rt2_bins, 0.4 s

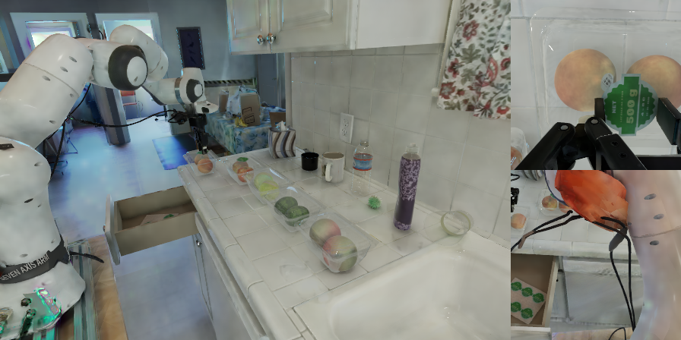R 579 469 93, 2 0 -100, 9 100 0, 49. Camera 166 -698 489, 46 80 -38, 85 -52 -6

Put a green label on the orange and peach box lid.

0 128 128 128 128 127 127 231
